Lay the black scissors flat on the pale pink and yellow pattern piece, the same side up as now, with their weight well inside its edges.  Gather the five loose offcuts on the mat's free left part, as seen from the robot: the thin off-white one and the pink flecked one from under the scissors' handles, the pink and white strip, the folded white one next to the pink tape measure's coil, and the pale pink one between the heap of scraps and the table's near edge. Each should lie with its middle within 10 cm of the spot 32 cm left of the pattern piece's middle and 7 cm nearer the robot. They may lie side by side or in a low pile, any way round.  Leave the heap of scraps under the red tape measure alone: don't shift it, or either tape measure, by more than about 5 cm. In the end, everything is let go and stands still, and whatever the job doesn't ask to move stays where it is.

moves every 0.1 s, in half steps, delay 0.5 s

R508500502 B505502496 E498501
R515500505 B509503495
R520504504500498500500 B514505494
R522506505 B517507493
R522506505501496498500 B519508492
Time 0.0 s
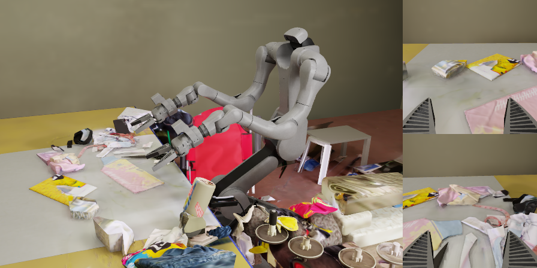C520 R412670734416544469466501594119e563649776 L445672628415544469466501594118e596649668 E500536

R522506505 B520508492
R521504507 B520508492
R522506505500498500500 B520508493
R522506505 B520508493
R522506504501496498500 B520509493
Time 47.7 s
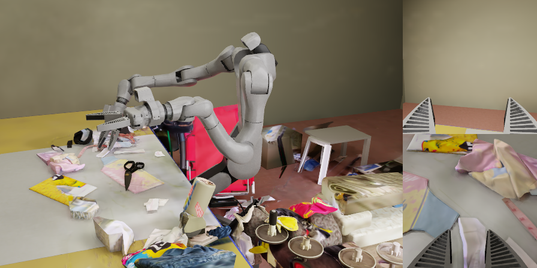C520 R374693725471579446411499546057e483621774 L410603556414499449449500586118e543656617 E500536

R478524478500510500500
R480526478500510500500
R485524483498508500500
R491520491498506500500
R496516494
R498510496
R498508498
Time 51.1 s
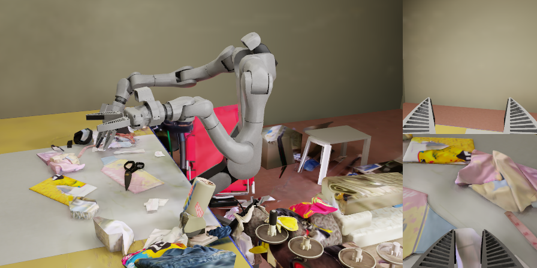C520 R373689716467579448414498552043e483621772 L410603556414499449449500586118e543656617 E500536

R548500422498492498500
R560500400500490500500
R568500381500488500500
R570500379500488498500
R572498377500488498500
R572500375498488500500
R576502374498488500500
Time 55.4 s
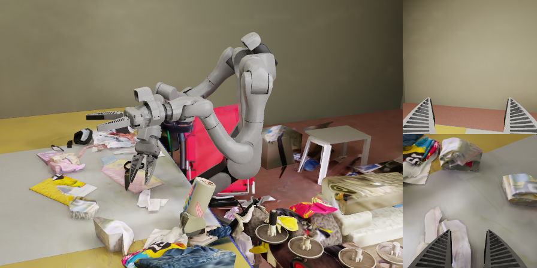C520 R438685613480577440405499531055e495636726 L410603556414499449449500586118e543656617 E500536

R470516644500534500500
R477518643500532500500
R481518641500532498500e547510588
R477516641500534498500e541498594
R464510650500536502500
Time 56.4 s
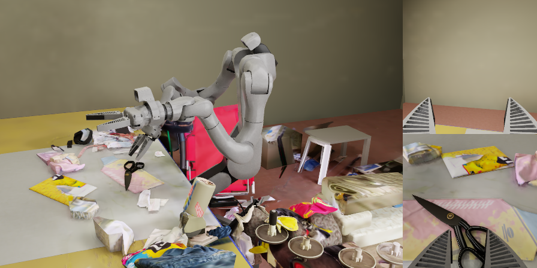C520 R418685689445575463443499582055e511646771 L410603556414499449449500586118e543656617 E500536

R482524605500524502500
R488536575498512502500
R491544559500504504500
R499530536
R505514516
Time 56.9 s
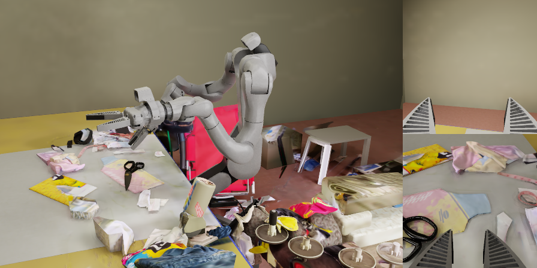C520 R411686719436574478466499594051e521643786 L410603556414499449449500586118e543656617 E500536

R499500508
R496498506
R496498506
R498498504
R498498504
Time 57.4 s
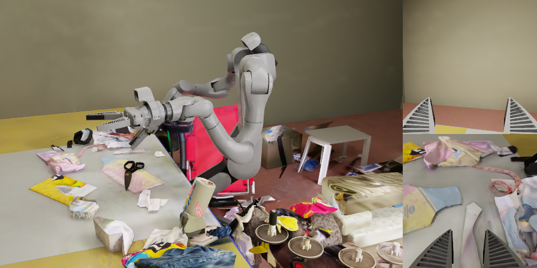C520 R409693730433572481471499596051e529641792 L410603556414499449449500586118e543656617 E500536

R498500504
hold
hold
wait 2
R490512499498504500500
R482524501498506500500
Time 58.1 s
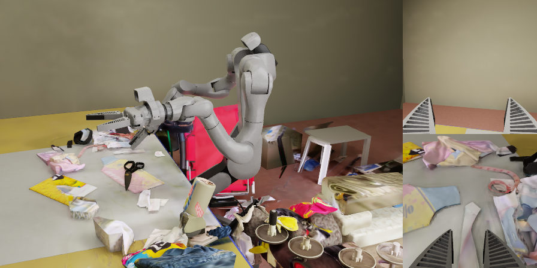C520 R409693731433572481471499596051e529641792 L410603556414499449449500586118e543656617 E500536

R485528493
R487520493500504500500
R493514493
R494510494
R498510494
R501508492
R501506492498500500495
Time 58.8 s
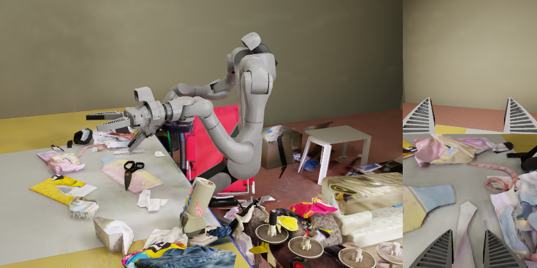C520 R405698732433572484475499597051e529642790 L410603556414499449449500586118e543656617 E500536

R502506494498500500495
R504506494500498498495
R504506494500498498495e503508490
R504504494500498498495e503508490
R504504494500500498495
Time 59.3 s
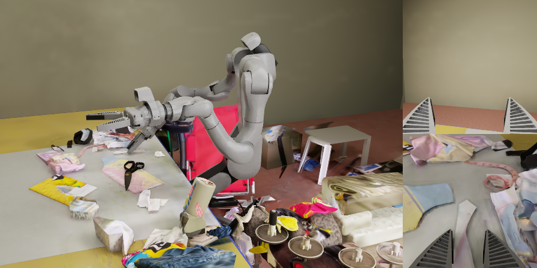C520 R404699732432572484476499597049e529643789 L410603556414499449449500586118e543656617 E500536

R502504498500500500495
R502502498500500500495
R502502498500500500495
R502502500500500500495
R502492500500500500495
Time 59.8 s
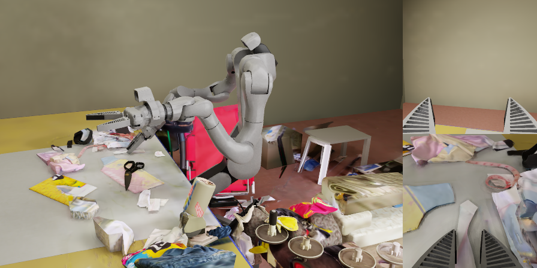C520 R404700731432572484476499597038e529644788 L410603556414499449449500586118e543656617 E500536

R502484500500500500507
R500468500
R500456498
R498450494
R499448492
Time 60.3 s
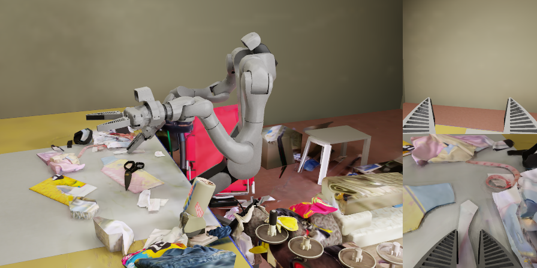C520 R405699731432572484476499597034e529644788 L410603556414499449449500586118e543656617 E500536

R496466494
R494484496e493506487
R496492498e497506488
R496494500
R496494502
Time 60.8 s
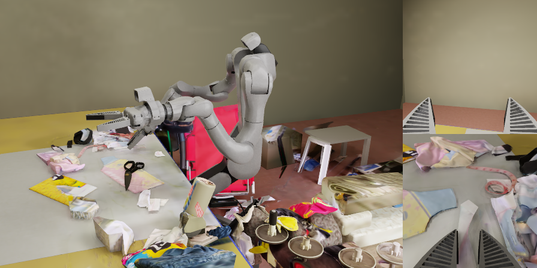C520 R406691730433572484476500597034e527644787 L410603556414499449449500586118e543656617 E500536

R496494504
R498496502
hold
hold
hold
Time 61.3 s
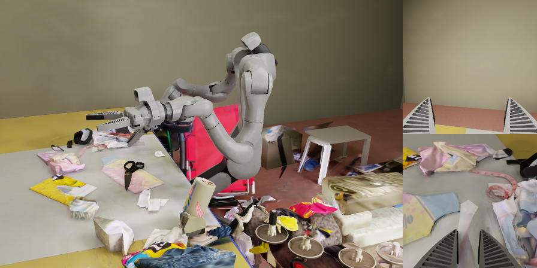C520 R406689729433572483476500597034e526644786 L410603556414499449449500586118e543656617 E500536

hold
R512500477500494500500
R524498452500488500500
R543500413500478498500
R553498388500470500500
R556494376500468500500
R556494374498468500500
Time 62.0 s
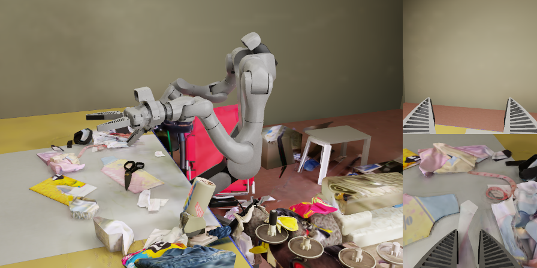C520 R406688727433572482474499596034e525645785 L410603556414499449449500586118e543656617 E500536

R554490374498468500500
R556490374500468500500
R554488372500468502500
R552488374498468502500e458498473
R556488374498468502500e452492472
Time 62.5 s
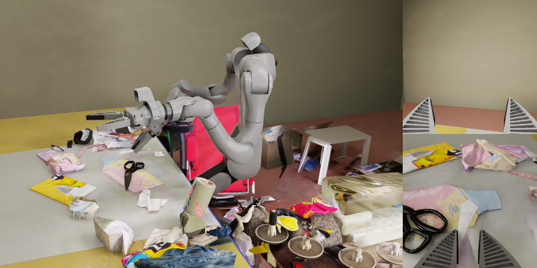C520 R419689702439572468453499588034e523646782 L410603556414499449449500586118e543656617 E500536

R548484379498470502500
R548486375498470502500
R552490374498468500500
R556490372498468500500e440482447
R554488376500468502500e434474447
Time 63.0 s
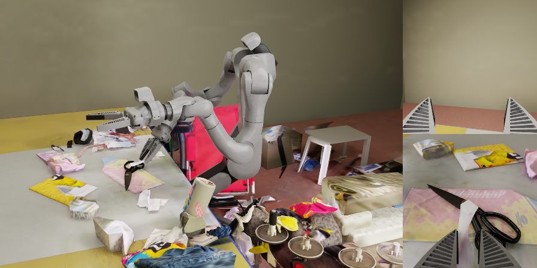C520 R436688668452573451428499569034e514648771 L410603556414499449449500586118e543656617 E500536

R544482377498470502500
R546484373498470502500
R554488372498470500500
R556486372498468500500e444456423
R550494382498470502500e447452432
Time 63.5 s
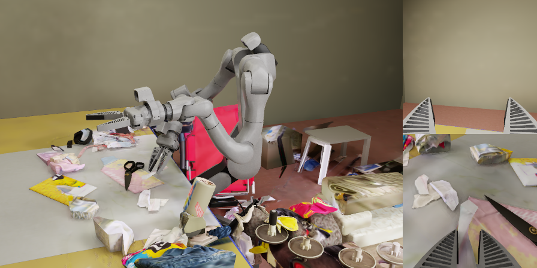C520 R451688640467573440412499548034e504645759 L410603556414499449449500586118e543656617 E500536

R532498394498472504500
R521526433498484502500
R509550467
R507552491
R508538497
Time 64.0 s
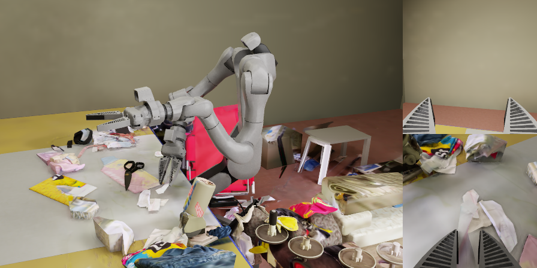C520 R465688609484572433403500522034e493639743 L410603556414499449449500586118e543656617 E500536

R504522498500500498514
R504514500502500498514
R506508500500500498509
R506506500
R506508502
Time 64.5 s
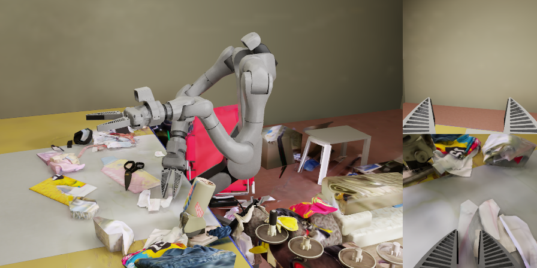C520 R467696600488572431401498516034e491636737 L410603556414499449449500586118e543656617 E500536

R506506500
R504506500
R504504502
R502504502
hold
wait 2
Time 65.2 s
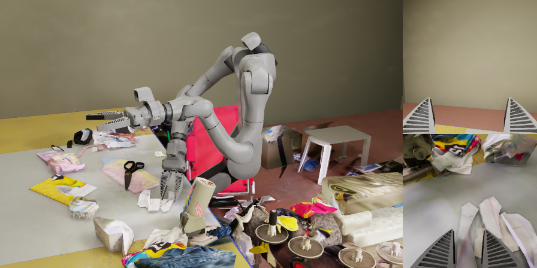C520 R467697600488572431401499516046e491637737 L410603556414499449449500586118e543656617 E500536

hold
R500472506
R499442510
R486432545506502500500
R480440579510504499500
R471470612514508499505
R469494632518508497505
R473508642520508496505e478476576
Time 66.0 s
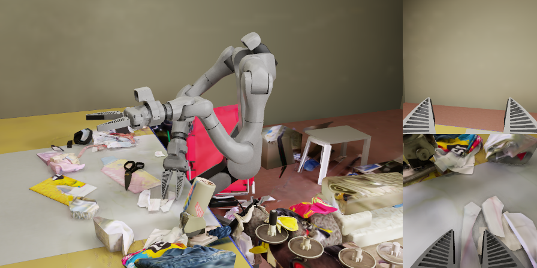C520 R469691602490572432401501516046e490636740 L410603556414499449449500586118e543656617 E500536

R471506642520510498500e475466584
R457500643520510500505
R459498643518510499500
R461500643518510499505
R464502644520510498500e489440589
